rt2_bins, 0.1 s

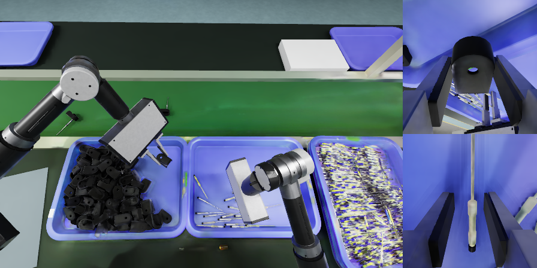R 354 -214 10, 5 0 -100, -96 -26 -5, 19. L 449 17 112, -25 -36 -90, 83 -56 -1, 26. Camera 253 -92 630, 47 -2 -88, -1 -100 2

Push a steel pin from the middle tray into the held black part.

0 128 129 127 128 128 130 255 128 128 128 128 128 128 255
